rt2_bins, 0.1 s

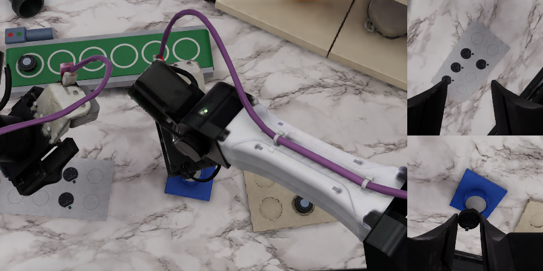R 272 41 74, 28 18 -94, 32 -94 -8, 29. L 252 239 135, 27 -41 -87, -83 -56 1, 55. Camera 23 18 853, 35 0 -94, 3 -100 1

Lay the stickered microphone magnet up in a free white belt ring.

0 128 127 131 142 132 127 202 128 119 129 118 123 124 88
